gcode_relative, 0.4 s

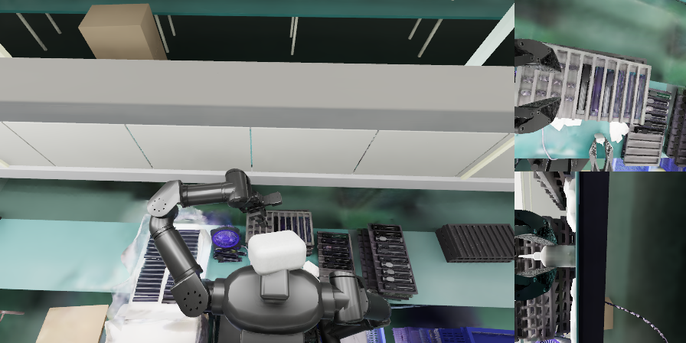R 149 -149 41, 95 14 -26, -14 99 0, 35. L 357 18 298, 4 -34 -94, -99 -14 0, 38. Camera -89 41 1417, 54 2 -84, 3 -100 0

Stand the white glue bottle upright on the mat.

T1 G91 G1 X0.2 Y-0.7 Z0.0 A0.0 B0.0 C0.0 S53.6
T2 G91 G1 X0.0 Y0.0 Z0.0 A0.0 B0.0 C0.0 S39.0
